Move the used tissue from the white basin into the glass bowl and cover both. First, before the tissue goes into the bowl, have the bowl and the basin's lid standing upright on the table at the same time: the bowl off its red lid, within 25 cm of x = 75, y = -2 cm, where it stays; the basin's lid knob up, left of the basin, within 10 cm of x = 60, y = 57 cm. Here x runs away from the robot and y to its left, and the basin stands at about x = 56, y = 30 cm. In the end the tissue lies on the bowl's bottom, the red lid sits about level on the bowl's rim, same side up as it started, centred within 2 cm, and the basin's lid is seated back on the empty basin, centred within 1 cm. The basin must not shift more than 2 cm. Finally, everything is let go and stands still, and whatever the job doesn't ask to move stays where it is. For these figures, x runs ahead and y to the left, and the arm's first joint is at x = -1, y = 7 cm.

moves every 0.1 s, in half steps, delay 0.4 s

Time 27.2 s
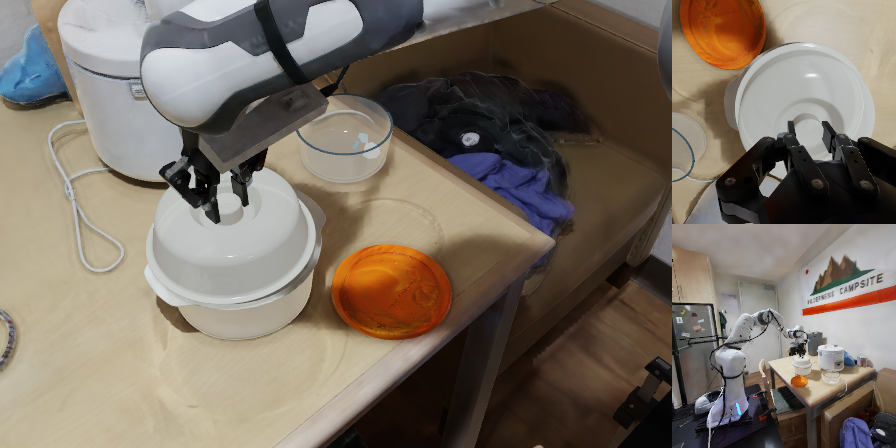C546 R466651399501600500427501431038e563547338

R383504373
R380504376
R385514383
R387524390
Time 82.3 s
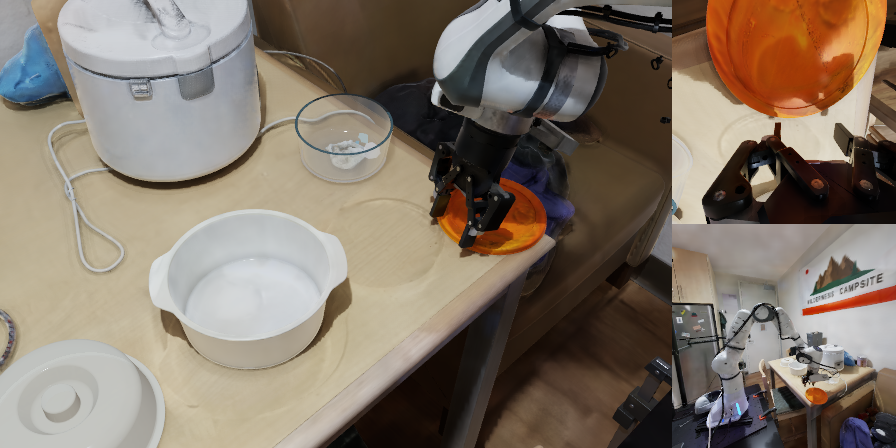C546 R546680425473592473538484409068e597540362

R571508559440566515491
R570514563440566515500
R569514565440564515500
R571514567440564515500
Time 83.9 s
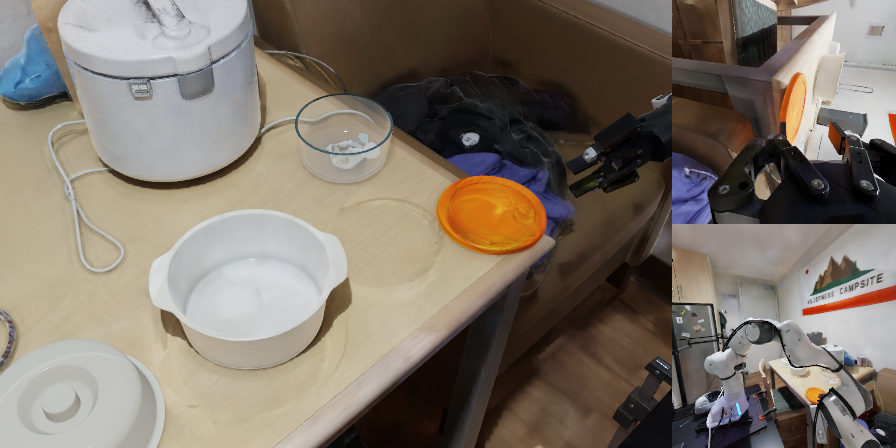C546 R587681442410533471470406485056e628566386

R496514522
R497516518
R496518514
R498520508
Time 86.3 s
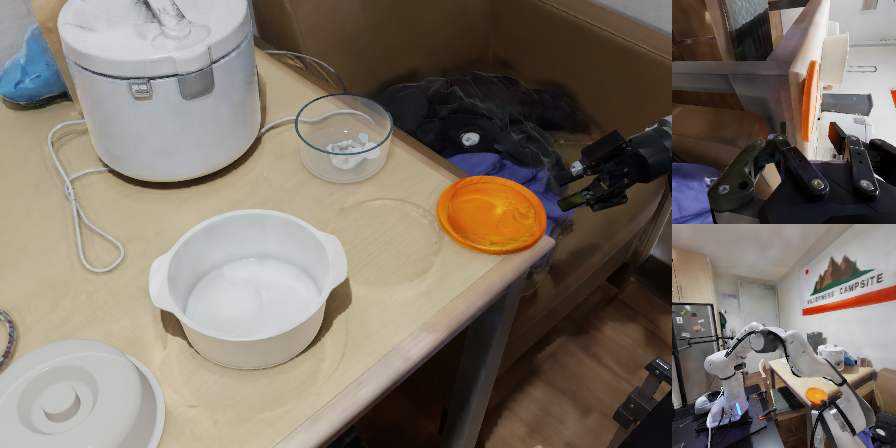C546 R585687445408530475470405493054e629574390

R461510500497502532500
R473502507500500523500
R485496510502500517500
R496494514503500513500
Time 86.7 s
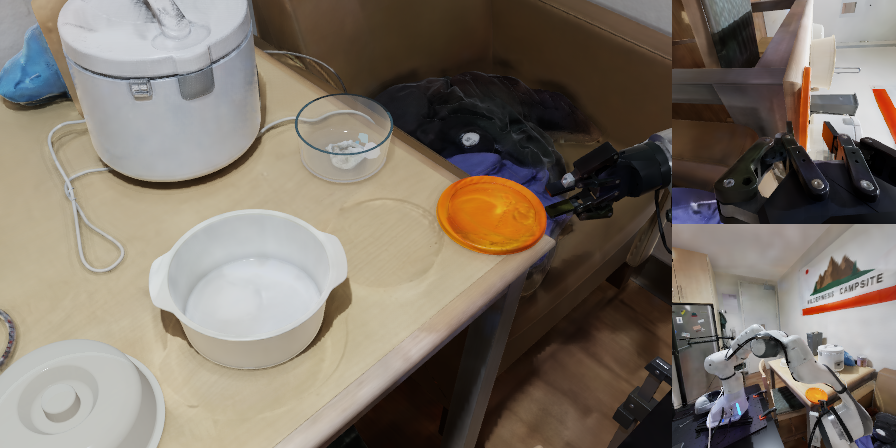C546 R579689441405517474483401498042e630579391

R503492513503500511500
R503494511501502511500
R504496509501502511500
R502498509502502509460
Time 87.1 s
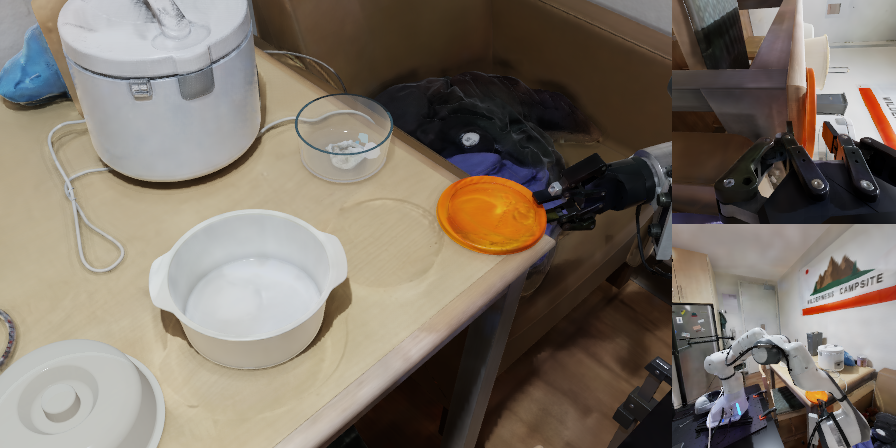C546 R576690440404511473489401499042e631583392

R502502507500500506460
R501502504501500504461
R498502501501500502471
R496500499500500500481
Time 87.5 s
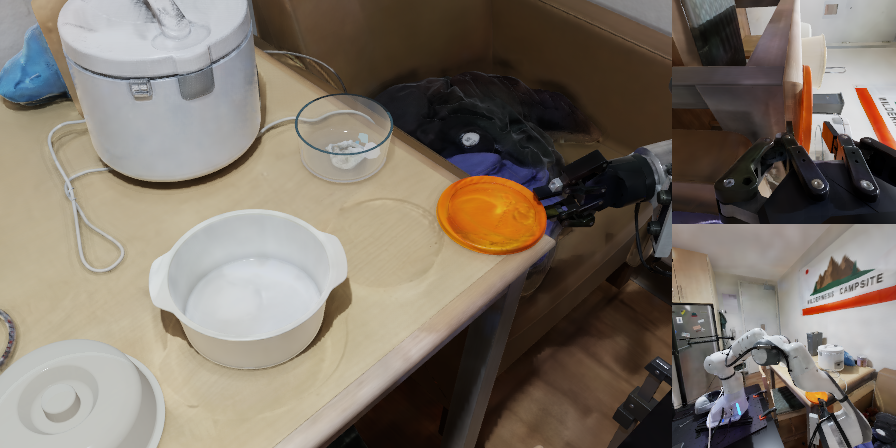C546 R576689442404508474492400499034e632585393

R496498499501500498490
R498498499501500498490
R501498498501500498490
hold
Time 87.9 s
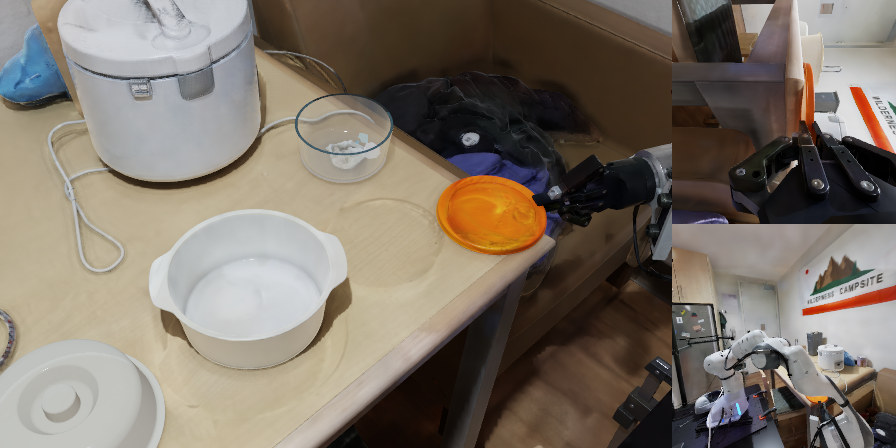C546 R576689442404506474494400499010e633586393

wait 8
R499502496
R499502498
hold
hold
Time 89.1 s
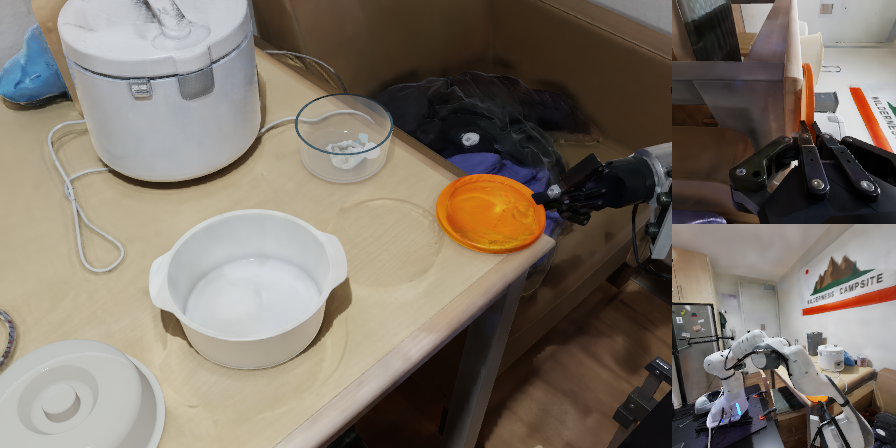C546 R576689442404506474494400498009e633586393

hold
hold
hold
hold
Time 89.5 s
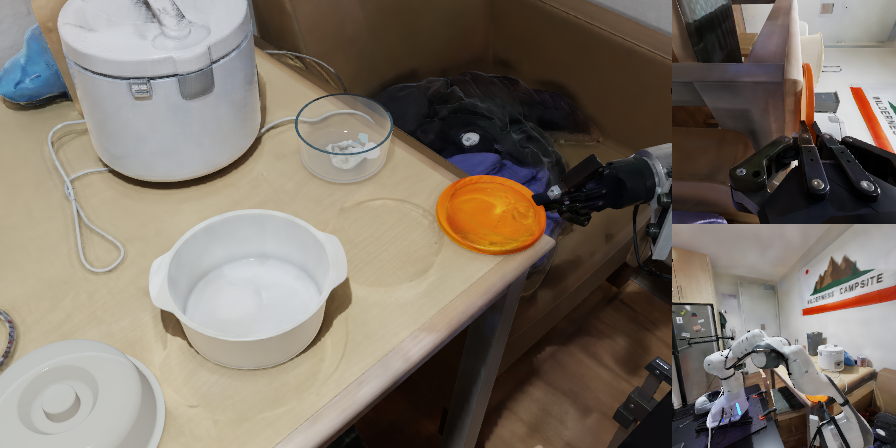C546 R576689442404507474494400499009e632585392

R497476503
R492450506
R485404510
R477366515
R450354530
R426356542
R397398557494498500491
R380444567492498500491
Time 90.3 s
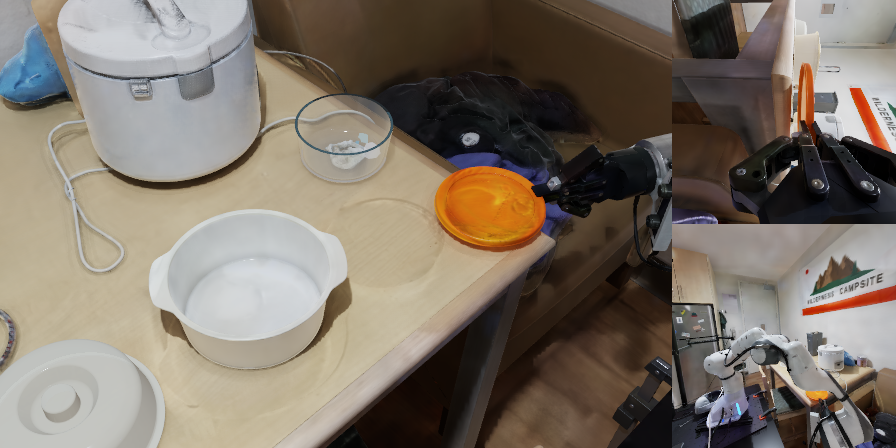C546 R575681444404507475493400496009e631579391

R371484577492500500491
R370504587494500500491
R374512596493500502491
R376514605493500502491
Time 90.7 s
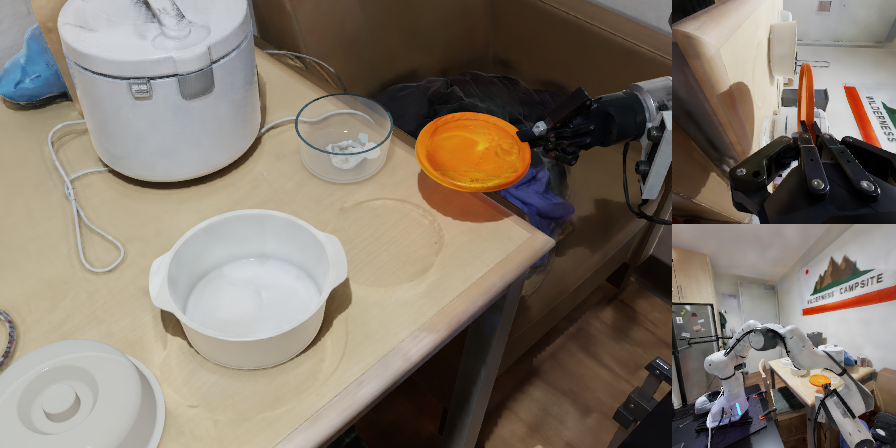C546 R562662451404508474493400495009e626570389

R384514605493500504491
R389514604495500505491
R416526587495500505491
R443538572495500505491
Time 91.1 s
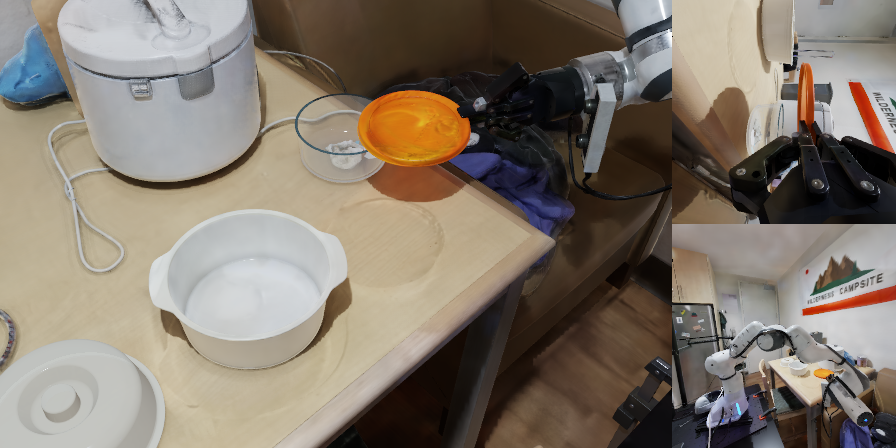C546 R542661461404509474491400496009e618574391

R474534551495502505491
R496526538495502505491
R506514531495504505491
R507504527495502505491
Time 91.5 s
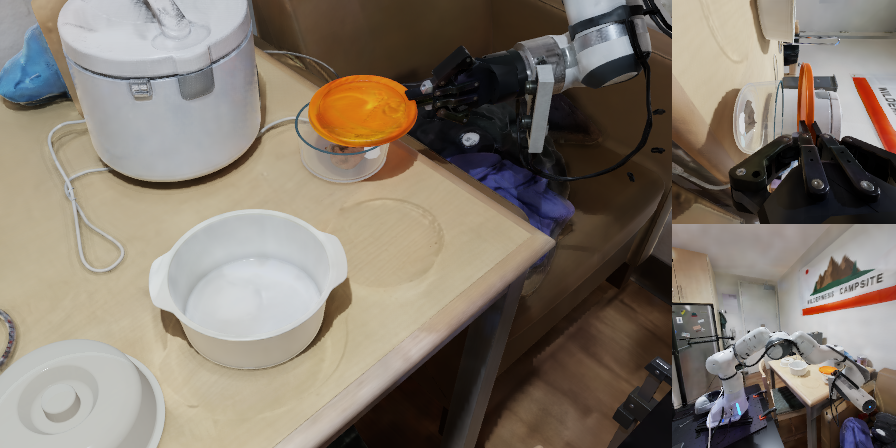C546 R527663471404510473491400496009e612584394

R506498522495502505491
R507498521495502505491
R506498516495502505491
R507496512496500505491
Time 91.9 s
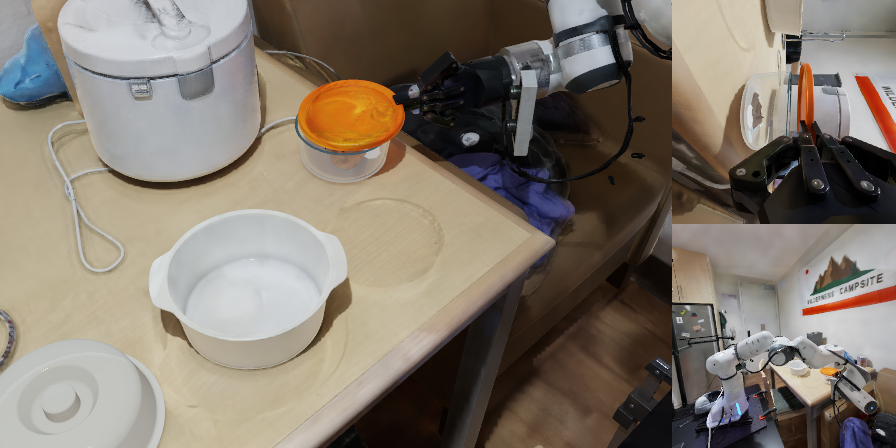C546 R525667473404510473491400496009e610591395

R505494505
R504494501
R501496498
R497498495
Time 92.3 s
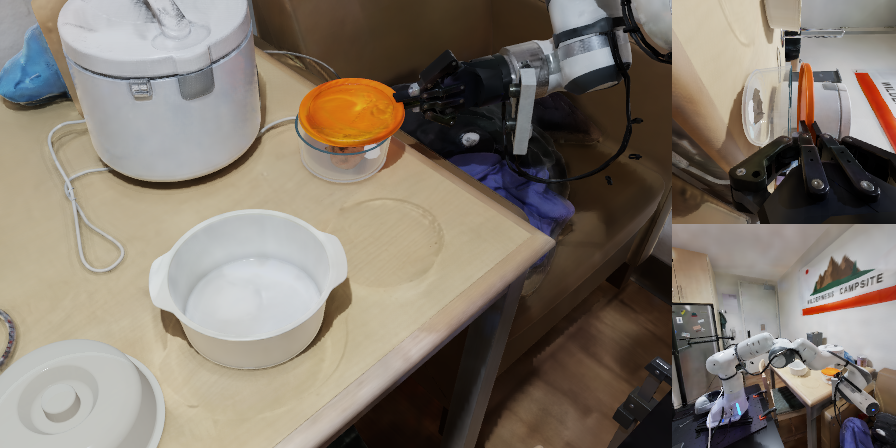C546 R526667475404508474492400498009e611594395

R497498495
R499500496
R499502496
R501502496
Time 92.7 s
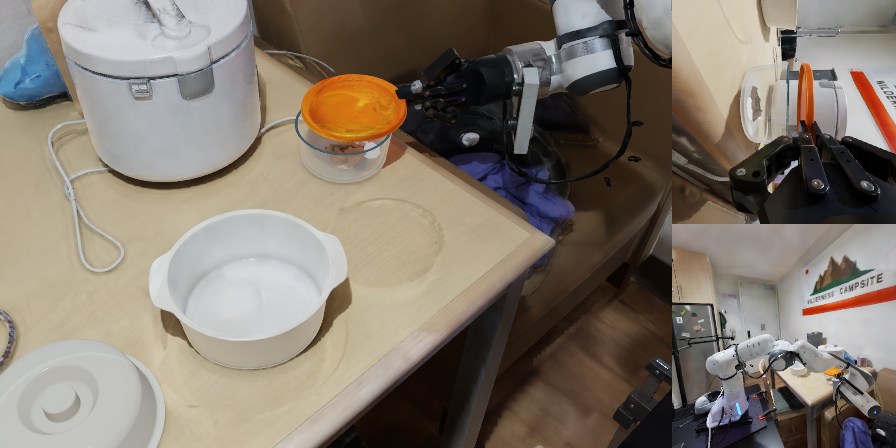C546 R526666476404506474494400499009e611596395

R501502496
R501502496
hold
hold
hold
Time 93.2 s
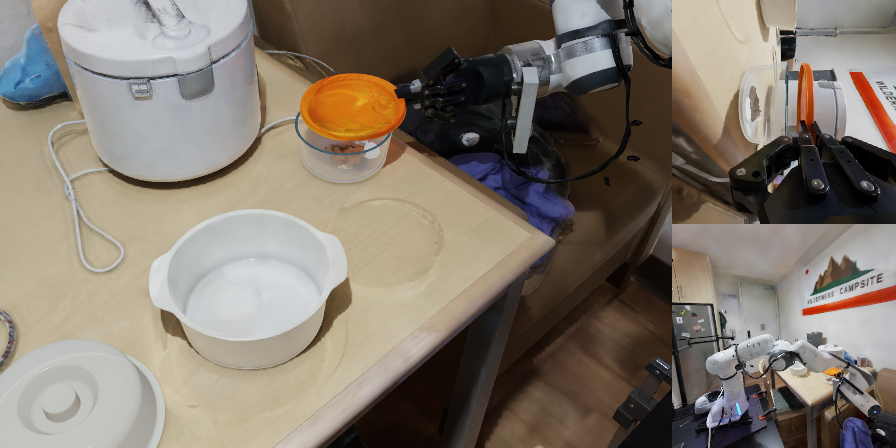C546 R526666476404506474494400499009e611596395

hold
R499512498
R499524498
R499532498
R500538500
R499532502
R498524506
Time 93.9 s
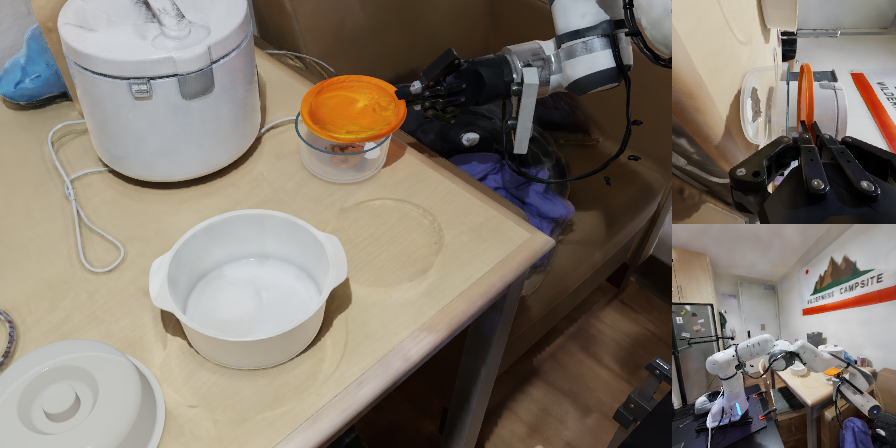C546 R526667476404507473494400499009e611596395

R498516508
R500512508
R498510508504502499519
R498512508504502499519
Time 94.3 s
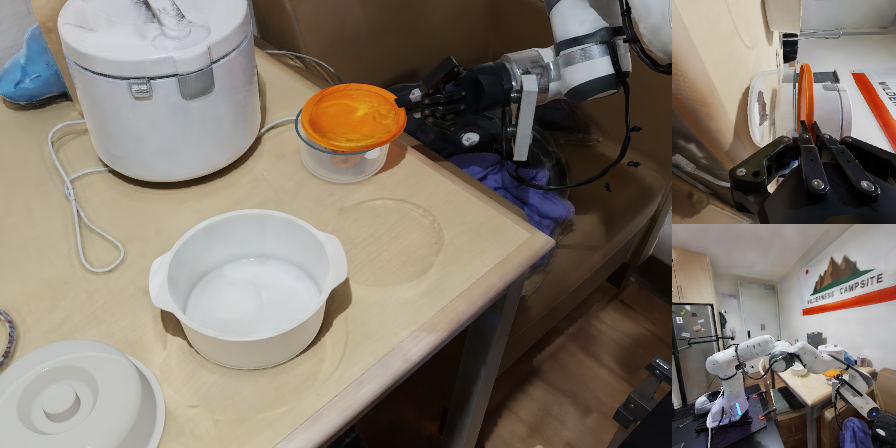C546 R526670474404506473493400500009e611597396

R498512506504502499518
R498512506502502501510
R498510506
R499506504
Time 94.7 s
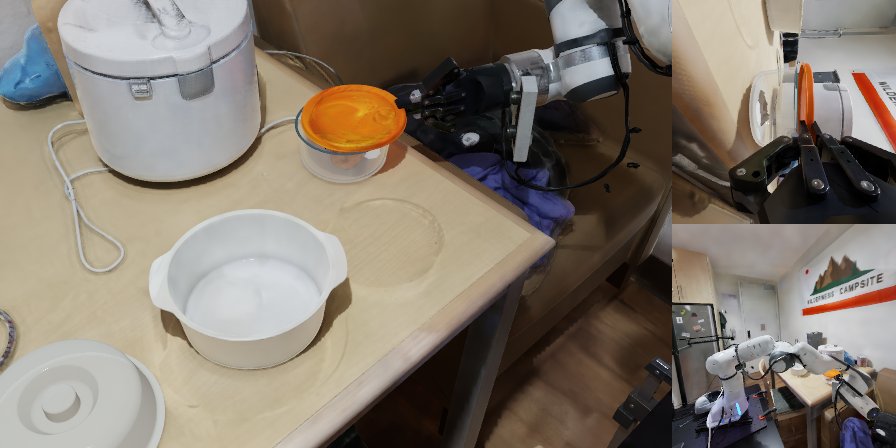C546 R526670475404507473493400500018e611598396

R499502504
hold
R499496502
R499496502
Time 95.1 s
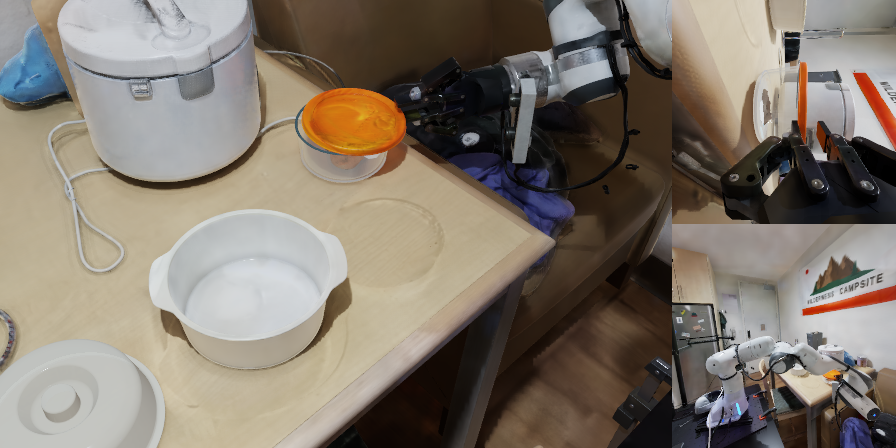C546 R526672475404507474493400499028e611599396

R499496502
R515498504
R531500508
R537492510
R539480509
R522476502
R504474493
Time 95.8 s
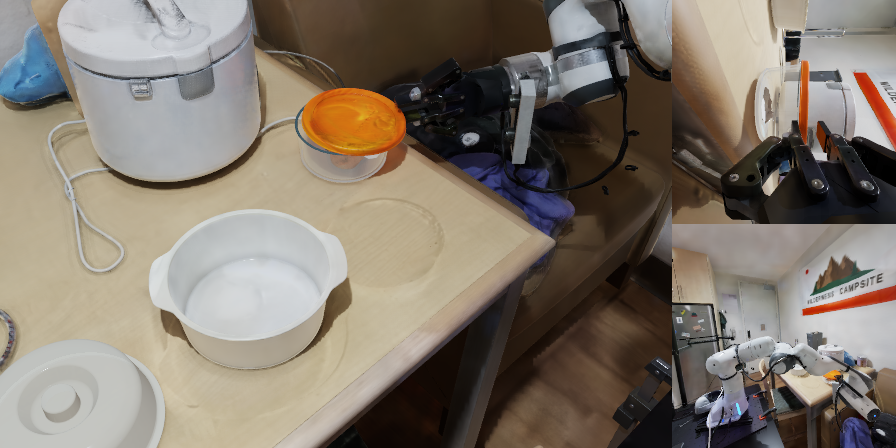C546 R527672476404508474493400498028e611600396

R489478487
R480478482
R478480482
R478482483
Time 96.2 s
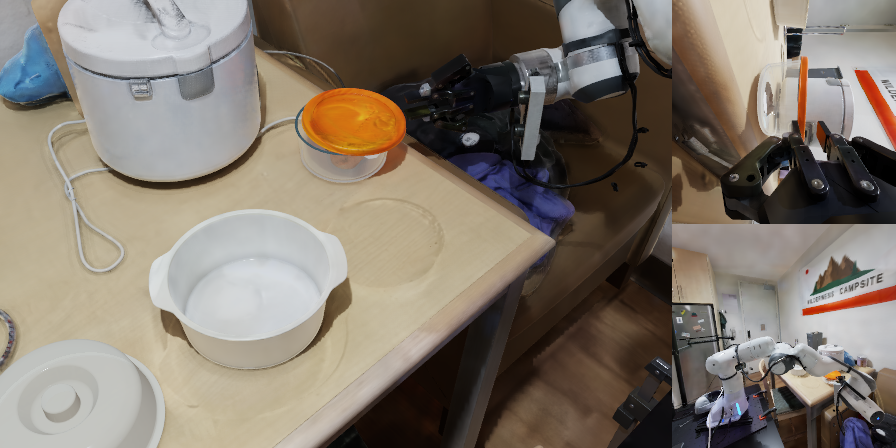C546 R530671478403508476492400498028e612600396

R479484484
R481486486
R489486489
R492488490
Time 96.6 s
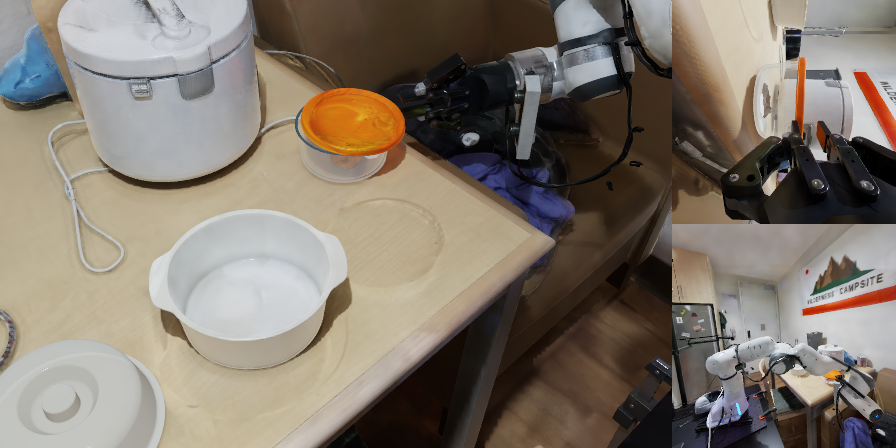C546 R527670477404507474493400497028e611599396

R498488491
R500488492
R500488492
R500488492
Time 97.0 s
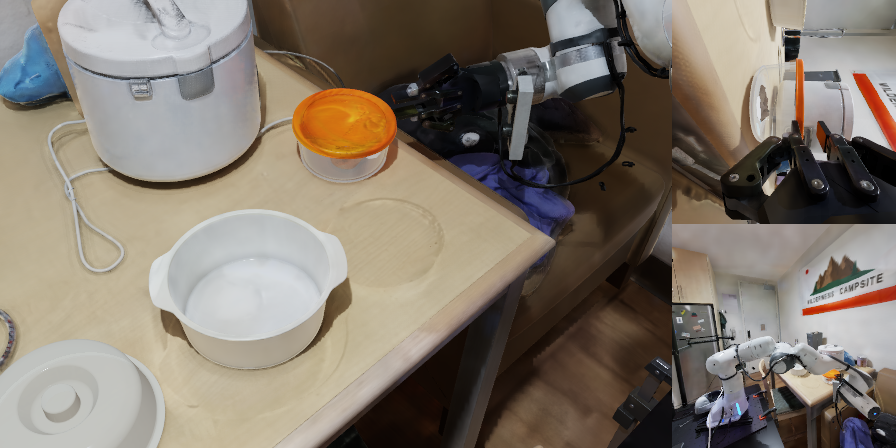C546 R525670476404507474494400497028e610599396

R502488492
R502492492
R504494495
R505498497
R504500499
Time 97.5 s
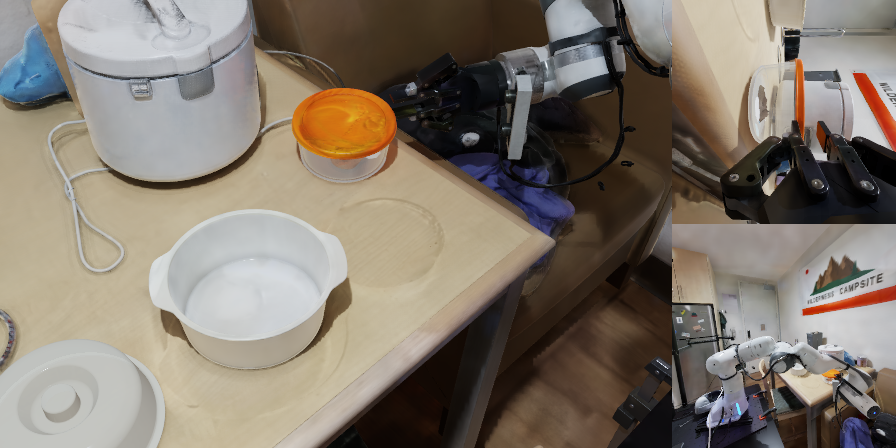C546 R524669476404507474493400498028e610598396

hold
hold
hold
hold
